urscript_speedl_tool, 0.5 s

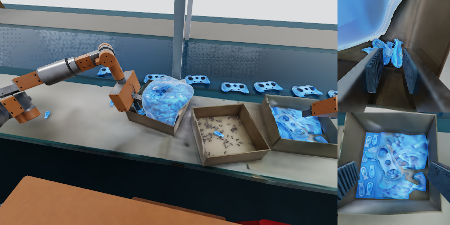R 561 449 388, 10 84 53, 99 -4 -12, 88. L -147 550 500, 22 97 -6, -21 -1 -98, 25. Base. Head 11 49. Camera 605, 0 75 66, 100 0 0

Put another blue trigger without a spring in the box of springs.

speedl(in_tool([0.000, 0.000, 0.000, 0.00, 0.00, 0.00]), a=5) # right
rq_move(0) # right
speedl(in_tool([-0.005, 0.010, -0.128, 0.00, -0.03, -0.59]), a=5) # left
rq_move(185) # left
set_base([0.000, 0.000, 0.000])
set_head([0.00, 0.00])
